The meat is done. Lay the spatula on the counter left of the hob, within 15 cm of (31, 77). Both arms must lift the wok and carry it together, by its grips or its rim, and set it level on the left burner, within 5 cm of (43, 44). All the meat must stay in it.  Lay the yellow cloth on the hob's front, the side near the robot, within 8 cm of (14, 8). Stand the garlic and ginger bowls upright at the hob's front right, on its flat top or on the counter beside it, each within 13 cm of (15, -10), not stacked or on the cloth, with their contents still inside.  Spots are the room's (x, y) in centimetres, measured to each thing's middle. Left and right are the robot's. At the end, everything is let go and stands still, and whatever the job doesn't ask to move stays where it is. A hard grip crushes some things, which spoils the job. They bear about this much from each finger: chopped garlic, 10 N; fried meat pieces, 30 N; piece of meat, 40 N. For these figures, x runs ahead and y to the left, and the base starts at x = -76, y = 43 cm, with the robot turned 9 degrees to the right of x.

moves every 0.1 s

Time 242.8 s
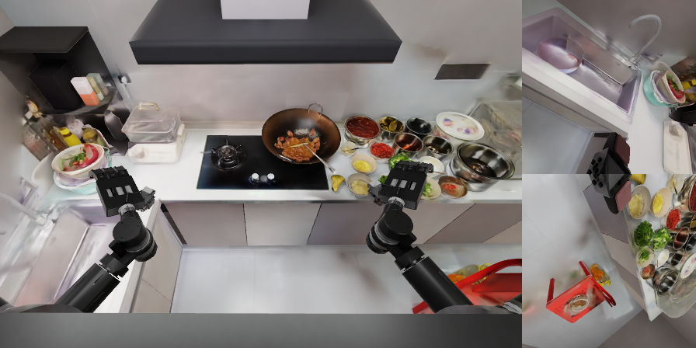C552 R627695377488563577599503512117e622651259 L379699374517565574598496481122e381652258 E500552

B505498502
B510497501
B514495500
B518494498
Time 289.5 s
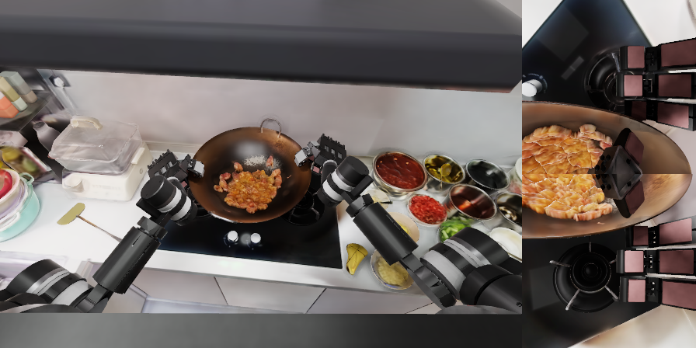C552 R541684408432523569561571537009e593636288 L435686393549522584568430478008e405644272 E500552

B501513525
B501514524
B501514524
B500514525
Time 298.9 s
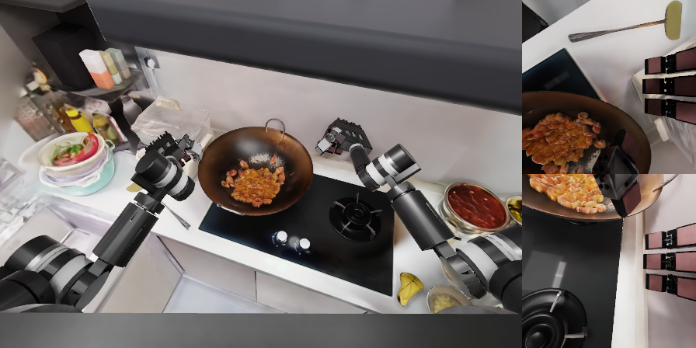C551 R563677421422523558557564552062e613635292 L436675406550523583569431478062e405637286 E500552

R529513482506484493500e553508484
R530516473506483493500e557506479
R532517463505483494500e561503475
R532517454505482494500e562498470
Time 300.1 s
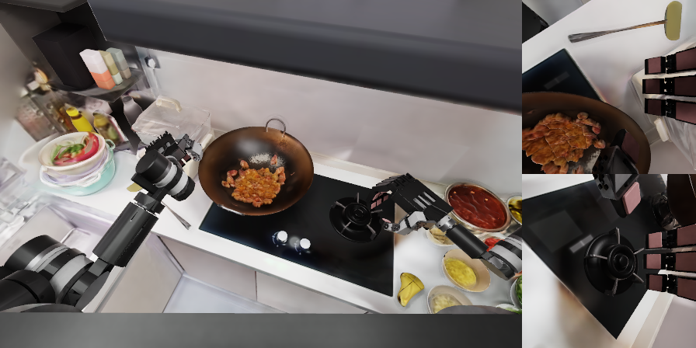C551 R605686351403525505515539591062e684621246 L436675406550523583569431478062e405637286 E500552

R532488454502500503500e525473467
R528488462502501503500e520476472
R524488472501502502500e514480478
R518491481501502501500e510485484
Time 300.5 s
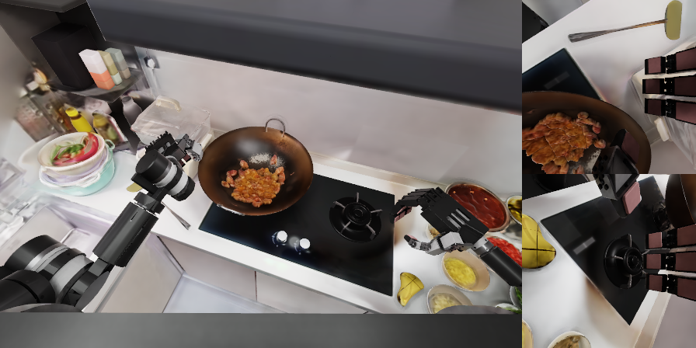C551 R615681337403522507515537592062e692611235 L436675406550523583569431478062e405637286 E500552

R510495489e505492491
R504499496e502497497
hold
hold
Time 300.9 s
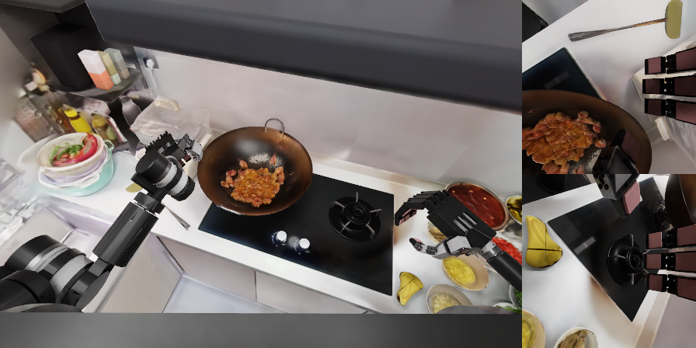C551 R618680334403521508515537592062e693609233 L436675406550523583569431478062e405637286 E500552

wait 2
R500499500e499501499
R500498500502500500500e498503498
R501498500505499500500e496506496
R503498499506498499500e494508493
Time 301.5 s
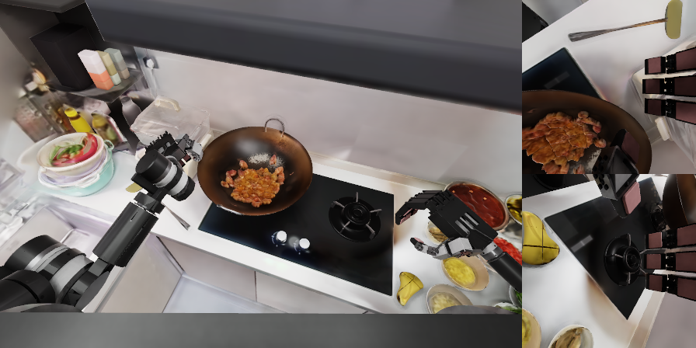C551 R618679334403521508514532594062e692611231 L436675406550523583569431478062e405637286 E500552

R505499497507499498500e493509489
R507501495508499498500e491511487
R510504491507498498500e490512484
R515508487507499497500e488512480
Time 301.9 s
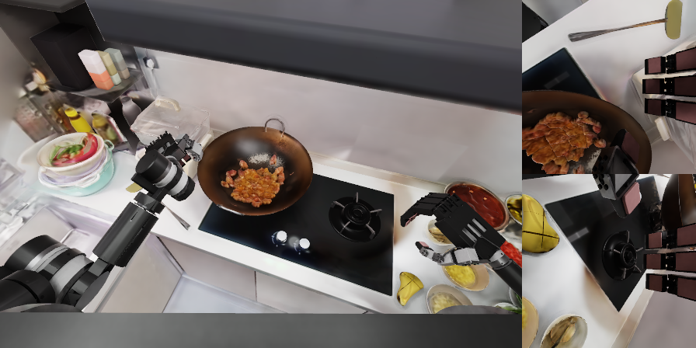C551 R621679332403523508513521597062e689615226 L436675406550523583569431478062e405637286 E500552

R519512482506500496500e488511477
R522517475504500495500e487509474
R527521469502501495500e487507473
R530525463500501495500e486505471
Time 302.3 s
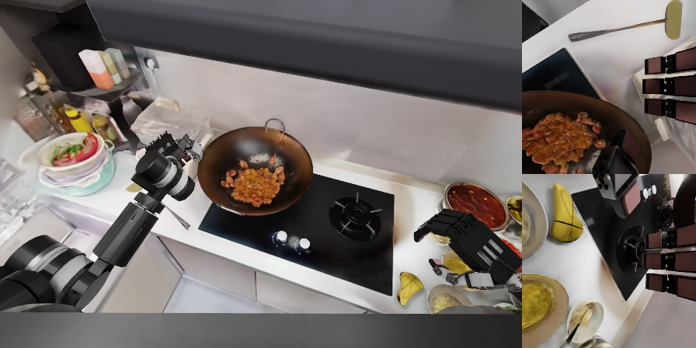C551 R631686322405529510514512598062e683619215 L436675406550523583569431478062e405637286 E500552

R531528456498501494500e486502470
R533528451496502494500e487499470
R533528447494502495500e488497471
R531526445493502495500e488496473
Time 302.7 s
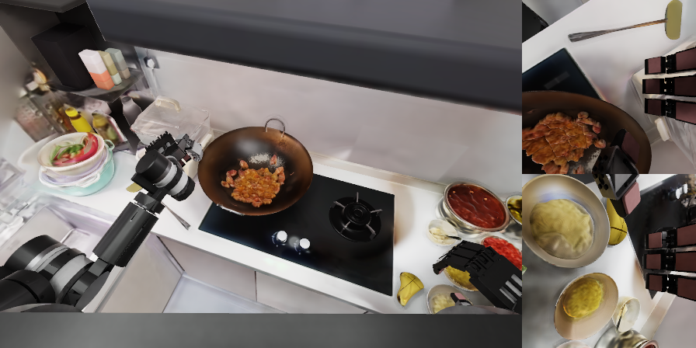C551 R647699298408539509517517597062e677619202 L436675406550523583569431478062e405637286 E500552

R528523446492502495500e490494475
R524519450492502497500e492494479
R519514456494501498500e493495484
R514510467495501498500e495495488
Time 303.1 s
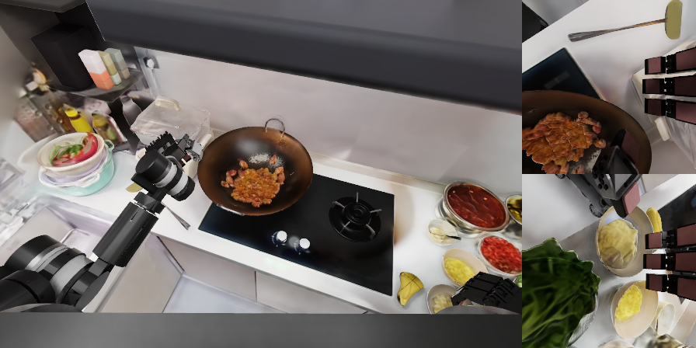C551 R656707277410544506519526595062e673617194 L436675406550523583569431478062e405637286 E500552

R509506481497501499500e497496492
R504501493e499499497
hold
hold
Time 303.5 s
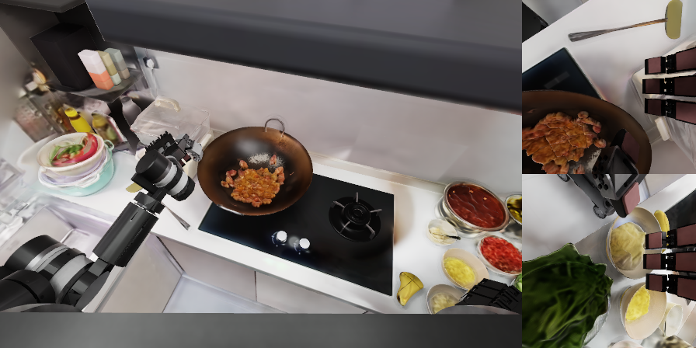C551 R657708274411545506520527594062e672617193 L436675406550523583569431478062e405637286 E500552

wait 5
R500504500499500500517
R500508501499499500517
R501509502500499500519
R501509502500499500514
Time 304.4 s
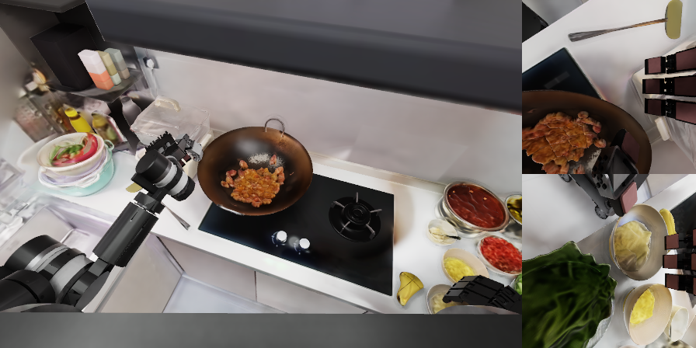C551 R657711274411545504519528594090e672619195 L436675406550523583569431478062e405637286 E500552

R501509501500498500517
R501509502500499500514
R501509502500499500513
R500510501500499500509
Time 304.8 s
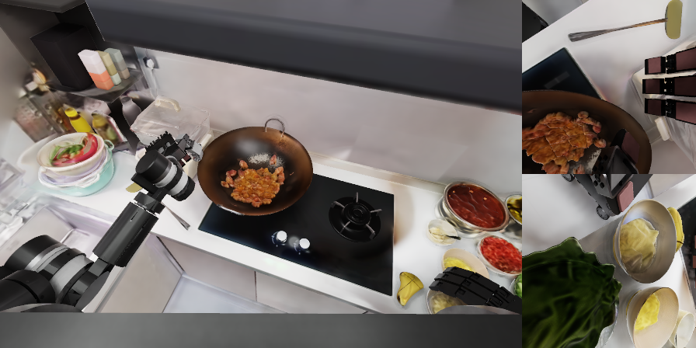C551 R658715275410545502516529594116e671623200 L436675406550523583569431478062e405637286 E500552

R500512502
R500513501
R500507501
R500506502
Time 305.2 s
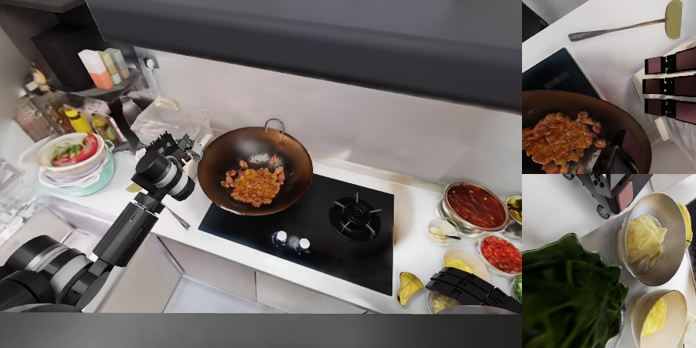C551 R658720275411545502516529594117e669627204 L436675406550523583569431478062e405637286 E500552

R499511501
R496507506
R492502510
R494500506500500500494
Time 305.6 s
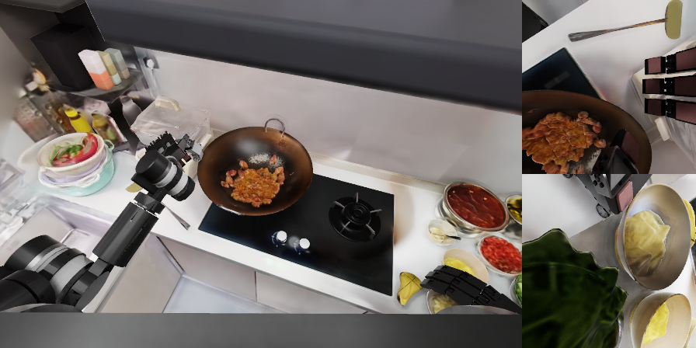C551 R656722277411545502517528594117e668629207 L436675406550523583569431478062e405637286 E500552

R498499501500500500494
R499500500
R498500500
R498500501500500500492
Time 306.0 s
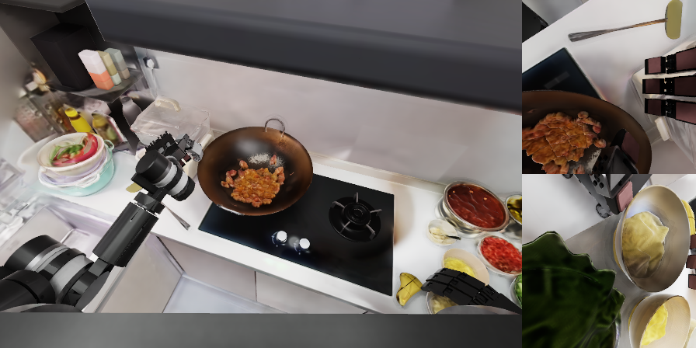C551 R655722278411545502516528594107e668629206 L436675406550523583569431478062e405637286 E500552

R498500501500500500492
R497500502500500500494
R497499503500500500495
R496499504500500500494
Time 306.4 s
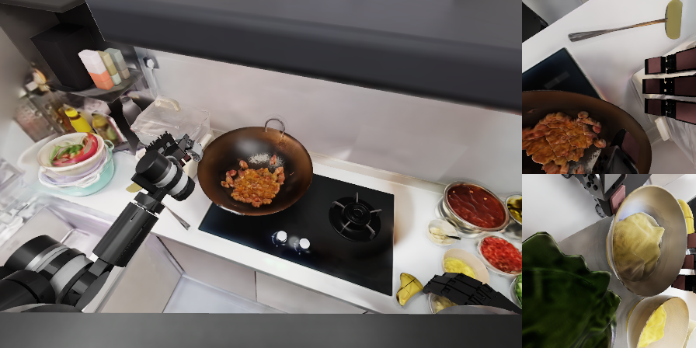C551 R653722279411545502516529594093e668629206 L436675406550523583569431478062e405637286 E500552

R494500505500500500494
R494500506500500500493
R494499508500500500492
R495494505
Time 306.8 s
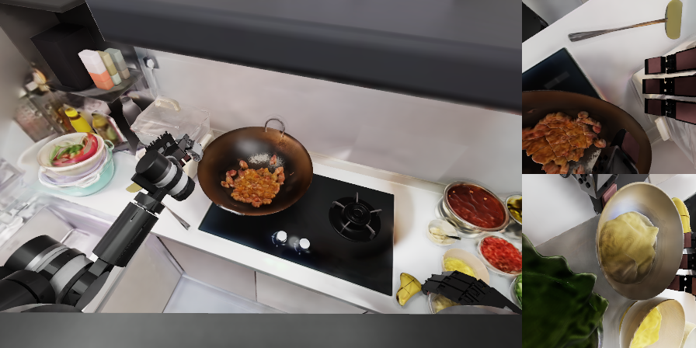C551 R651722282411545502517529594082e667629205 L436675406550523583569431478062e405637286 E500552

R495488502
R498493500
R498493500
R496488502
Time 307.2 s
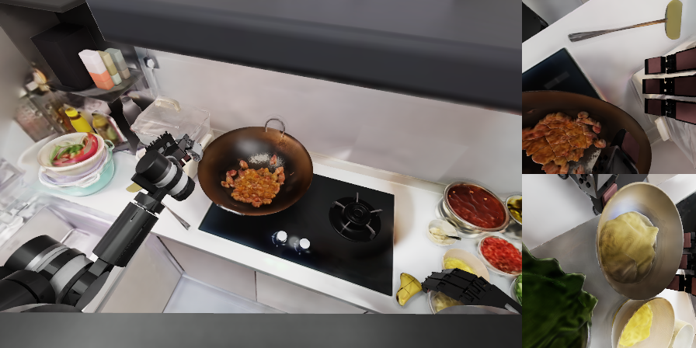C551 R649718282411545502517529594082e668626201 L436675406550523583569431478062e405637286 E500552

R497492501
R498492500
R497488501
R498493500
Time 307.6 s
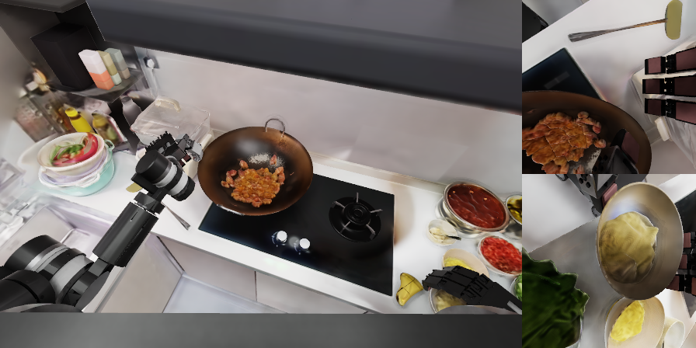C551 R648714283411545502517529594082e669623197 L436675406550523583569431478062e405637286 E500552

R498492500
R498488501
R499492500
R498492501
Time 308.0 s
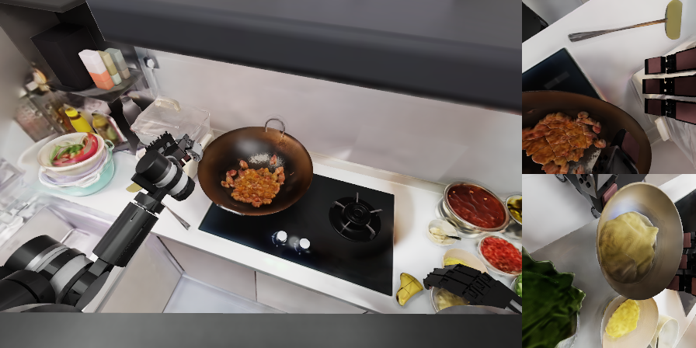C551 R647710283411545502517529594082e671620195 L436675406550523583569431478062e405637286 E500552

R497488502
R499492500
R499492500
R497488502
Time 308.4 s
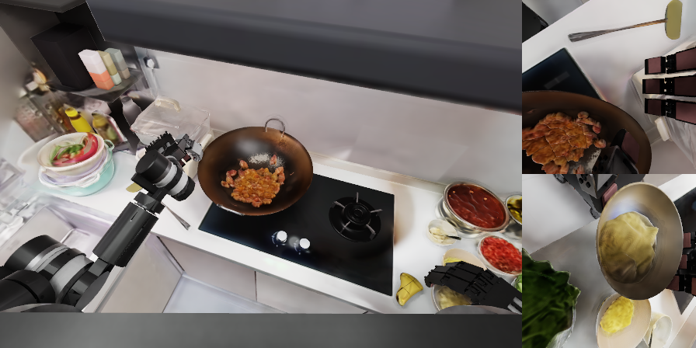C551 R646706284411545502517529594082e672617192 L436675406550523583569431478062e405637286 E500552

R498492500
R499492500
R498488502
R498492501
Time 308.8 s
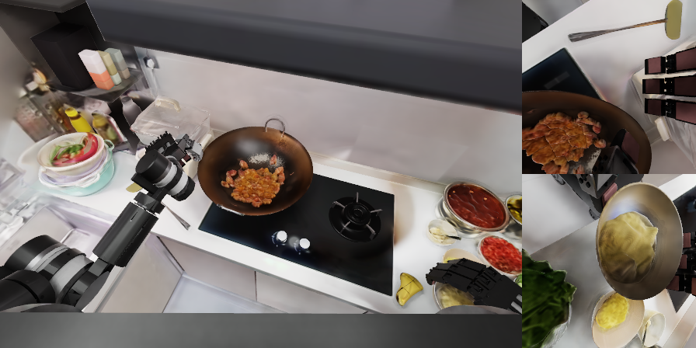C551 R646702284411545502517529594082e673614191 L436675406550523583569431478062e405637286 E500552

R500498499
hold
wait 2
R496500503501499500500e500502502
R487501509501498501500e500506507
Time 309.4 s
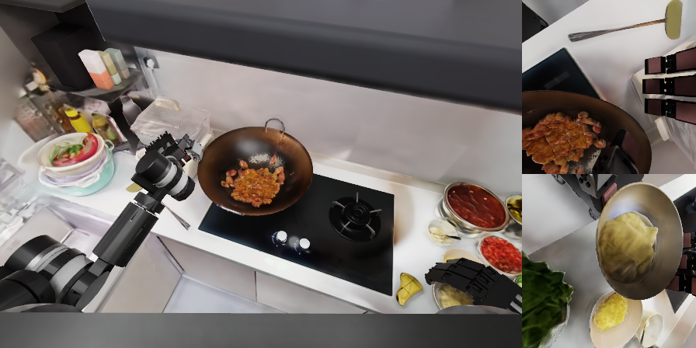C551 R645702284411545502516528595082e673614191 L436675406550523583569431478062e405637286 E500552

R475503516500496502500e501510513
R465504521501493503500e502514520
R458503526501492503500e503516526
R454503529501491502500e503516529
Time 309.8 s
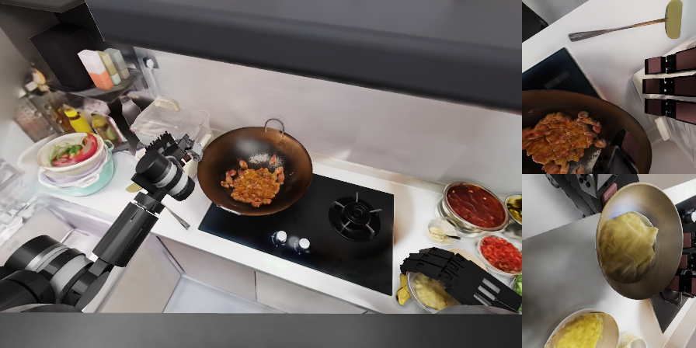C551 R628704295409541492504528596082e674621201 L436675406550523583569431478062e405637286 E500552

R453502528502490502500e503516533
R454501527501490501500e504514536
R457501525501490499500e505510537
R462501522501490498500e505508537
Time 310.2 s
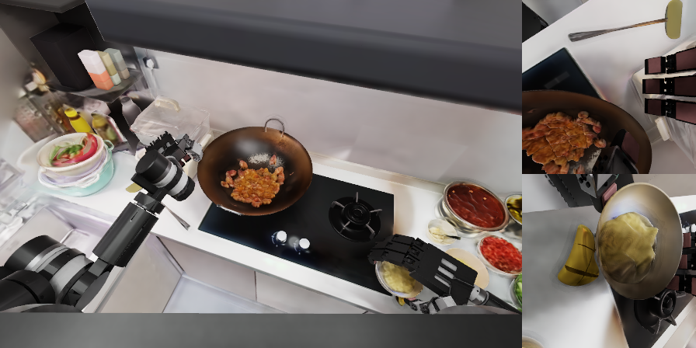C551 R608705306411541479490527596082e676626216 L436675406550523583569431478062e405637286 E500552

R469501519500491498500e505505535
R476501516500492498500e505502531
R482500513501494497500e504501526
R488500509501496497500e503499518
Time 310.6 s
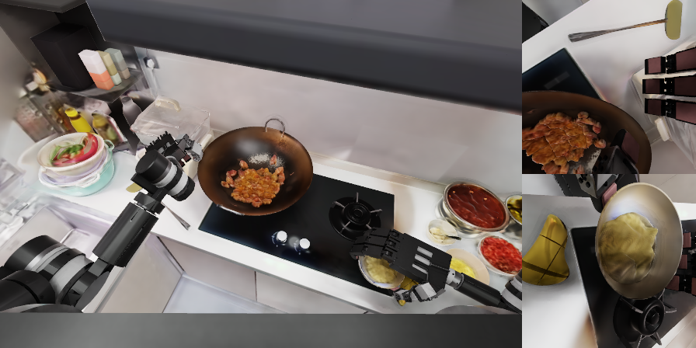C551 R598706312416544470481528594082e678627228 L436675406550523583569431478062e405637286 E500552

R494500506e501500512
R498500502e500500505
hold
hold
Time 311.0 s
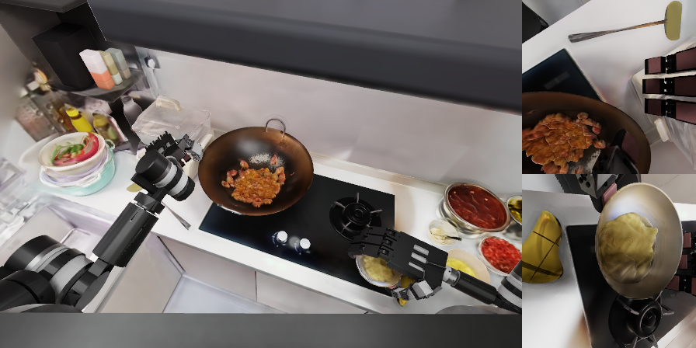C551 R597706312416545469480528594082e678627230 L436675406550523583569431478062e405637286 E500552

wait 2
R500506501
R500512501
R499508500
R499508500
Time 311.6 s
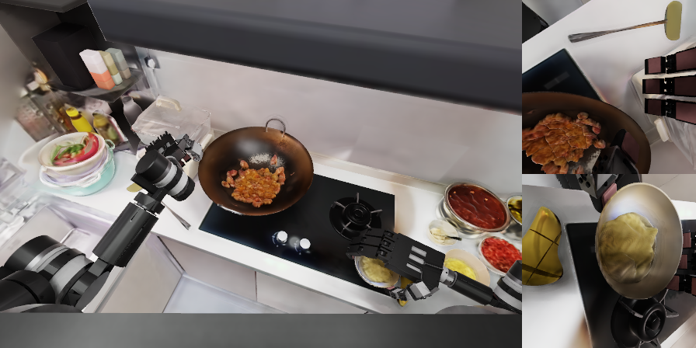C551 R597710313416545469480528594082e677629231 L436675406550523583569431478062e405637286 E500552

R499512500
R499508500
R499508501
R500512501
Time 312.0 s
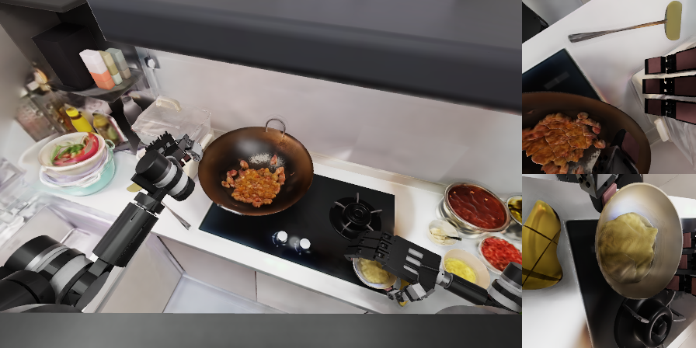C551 R597714313416545469480528594082e674631232 L436675406550523583569431478062e405637286 E500552

R499507500
R499508500
R500512500
R499508500
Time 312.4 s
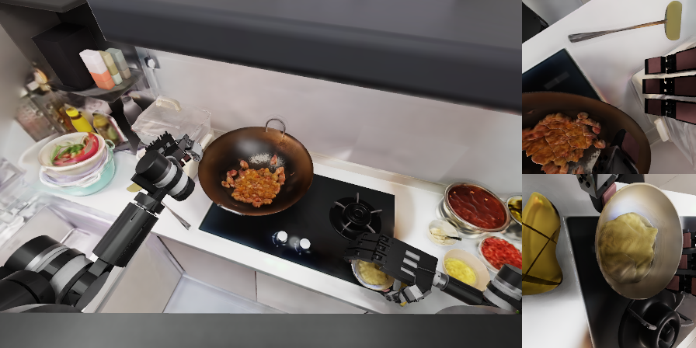C551 R597718313416545469480528594082e672634234 L436675406550523583569431478062e405637286 E500552

R499506500
R500507500
R504504497500499500513
R509501494500499500513
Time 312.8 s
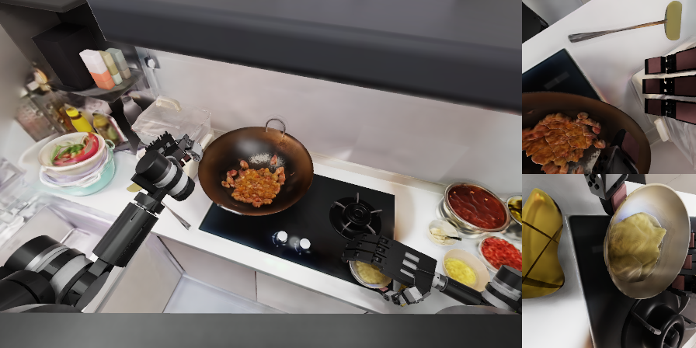C551 R598721312416545468479527594093e670635235 L436675406550523583569431478062e405637286 E500552

R507500495
R507500495499500500512
R509499494500500500513
R509500495500500500513
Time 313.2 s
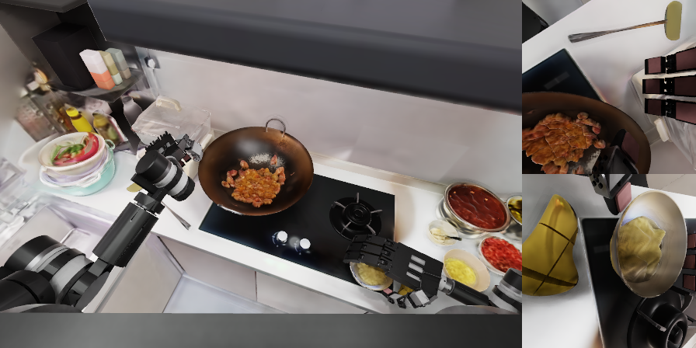C551 R602721310416545468479528594110e672634233 L436675406550523583569431478062e405637286 E500552

R508500495499500500510
R508496496
R507493496
R504490498
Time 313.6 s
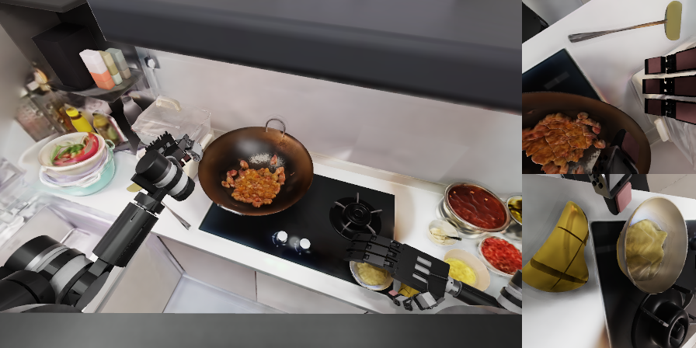C551 R605718308416544468479528594116e674632231 L436675406550523583569431478062e405637286 E500552

R501488499
R501492500
R501491500
R500487500
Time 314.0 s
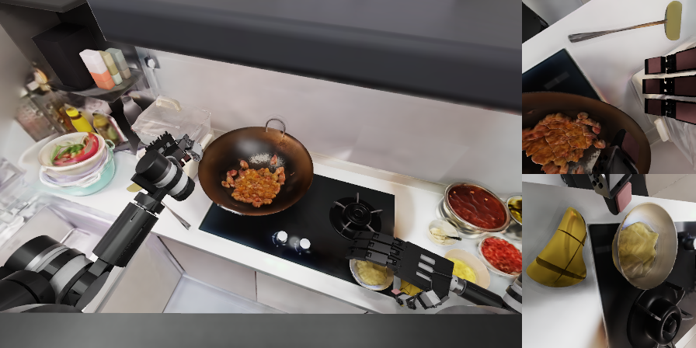C551 R605714308416544468479528594116e677629230 L436675406550523583569431478062e405637286 E500552

R500492500
R500492500
R500487499
R501491499
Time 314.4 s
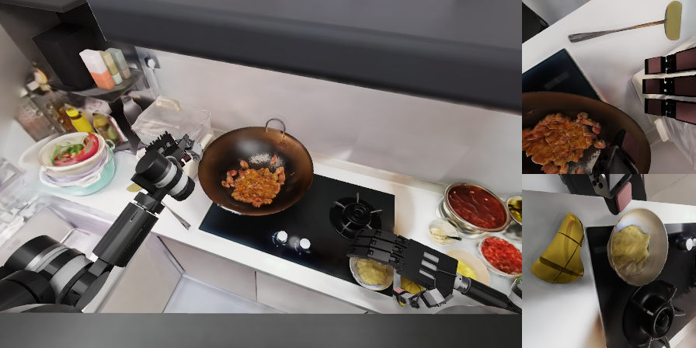C551 R605709308416544468479528594116e679626228 L436675406550523583569431478062e405637286 E500552

R501498500
hold
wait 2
R497499501502501500500e498502497
R490497504505504501500e492507490
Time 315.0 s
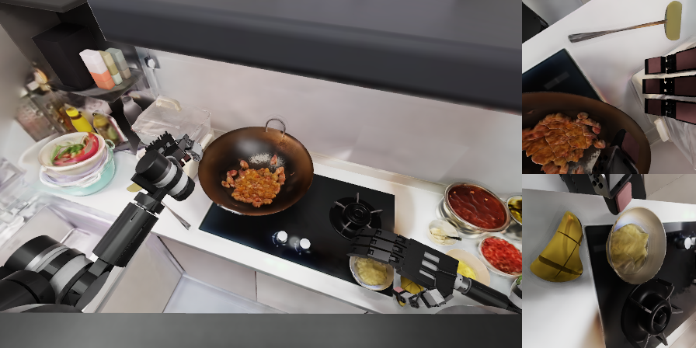C551 R604709309416545471481525595116e678627226 L436675406550523583569431478062e405637286 E500552

R484496506508507503500e484512483
R483494508511511503500e477516475
R488494509512516502500e472516465
R499496505511520500500e467513457
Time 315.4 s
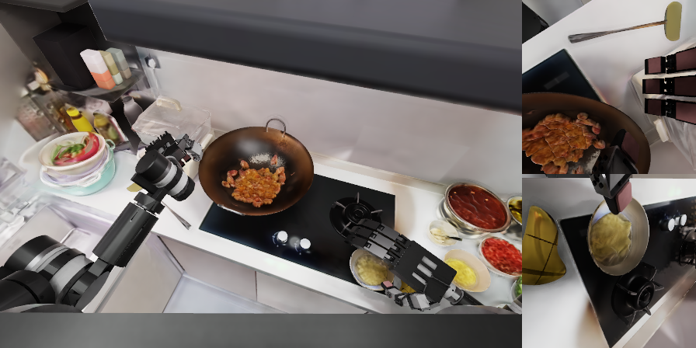C551 R599706313412547493496509600116e670633217 L436675406550523583569431478062e405637286 E500552

R515499501509524497500e464508451
R533504494507527494500e463502449
R546508484504527492500e464497450
R554511475500525491500e467492453
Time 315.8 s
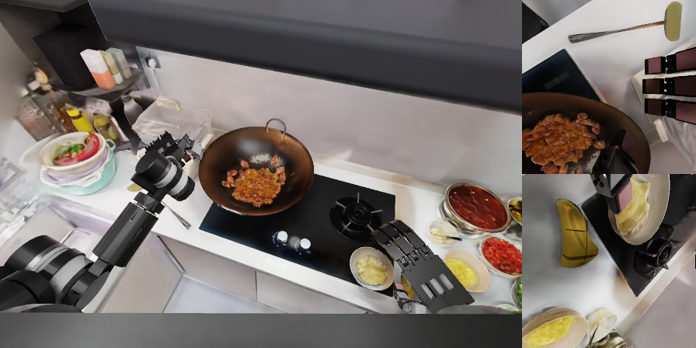C551 R616708310425556536540494592116e653634194 L436675406550523583569431478062e405637286 E500552

R554512471498522490500e472489460
R544510472498517491500e479489471
R526506480498510495500e487493483
R509502492499503499500e495497493
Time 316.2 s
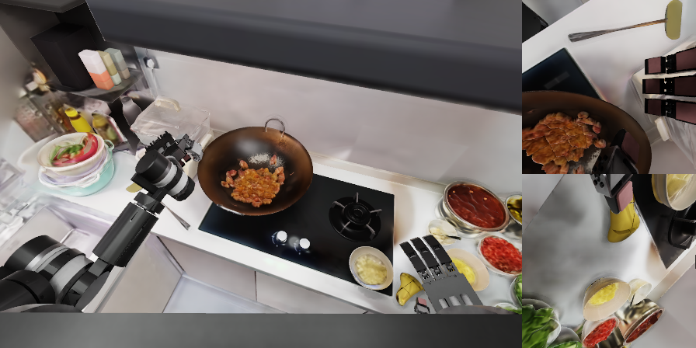C551 R632711301441564549557491581116e644630183 L436675406550523583569431478062e405637286 E500552

hold
hold
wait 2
R499506500500500500485
R498511501500500500485
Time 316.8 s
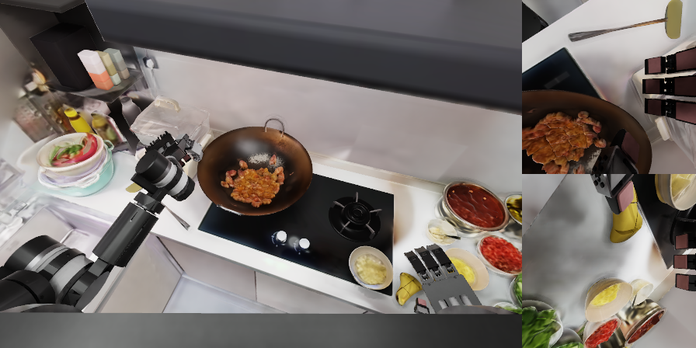C551 R632713301441564549557491581101e643631183 L436675406550523583569431478062e405637286 E500552

R498512501499500500488
R499513501499500499487
R499513501
R499513501
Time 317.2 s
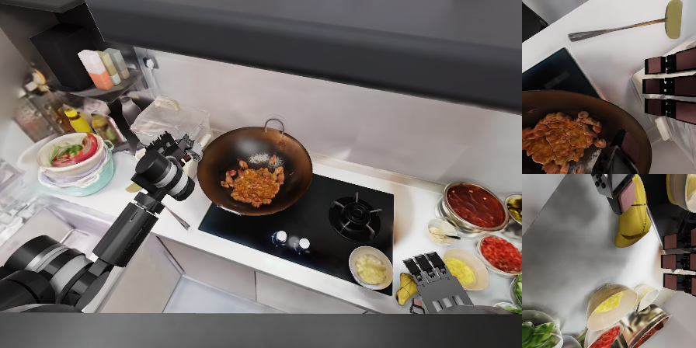C551 R631719301441565549557491581088e642634186 L436675406550523583569431478062e405637286 E500552

R500508501
R500508500
R500512500
R500508501
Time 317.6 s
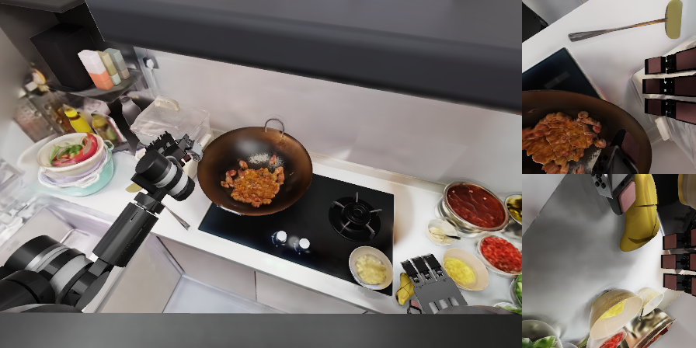C551 R631723301441565549557491581088e640637190 L436675406550523583569431478062e405637286 E500552

R500508501500499500496
R500512500
R500507501
R499502503500500500486
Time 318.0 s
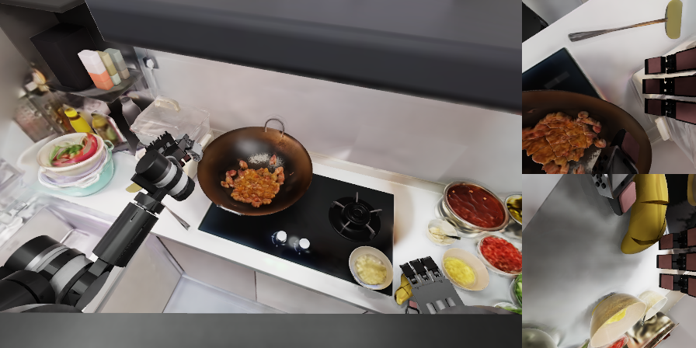C551 R631727301441565548557491582076e640639192 L436675406550523583569431478062e405637286 E500552

R500501505500500500486
R500500505500500500486
R500500503501500500484
R500500502501500500487
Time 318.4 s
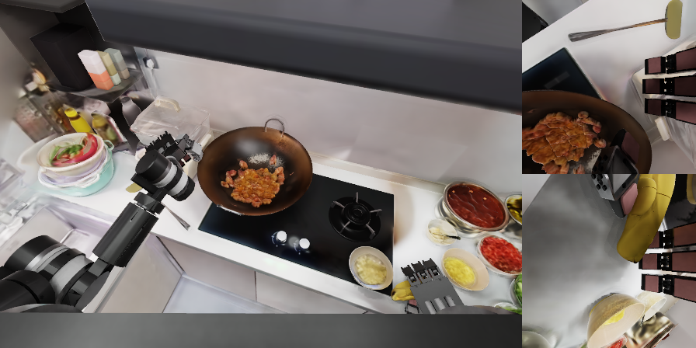C551 R631727303441564549557490582046e640639193 L436675406550523583569431478062e405637286 E500552

R500500502500500500485
R500493501500500500496
R500487500500500500494
R500491499
